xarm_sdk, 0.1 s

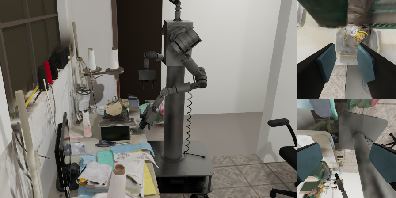R 221 -254 156, -5 35 -94, -99 -14 0, 81. L 267 299 53, 54 5 -84, 11 -99 1, 35. Base. Camera 236 1916 841, -1 -94 -34, -100 1 0
right.set_servo_cartesian([220.8, -253.6, 155.7, 179.9, 20.4, -82.3])
right.set_gripper_position(843)
left.set_servo_cartesian([266.8, 299.0, 53.3, 179.1, -32.7, 7.0])
left.set_gripper_position(364)
base.move(0.0, 0.0, 0.0)

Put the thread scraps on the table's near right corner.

right.set_servo_cartesian([220.8, -253.4, 155.7, 179.9, 20.4, -82.3])
right.set_gripper_position(846)
left.set_servo_cartesian([272.7, 281.6, 49.7, 179.8, -32.1, 6.0])
left.set_gripper_position(372)
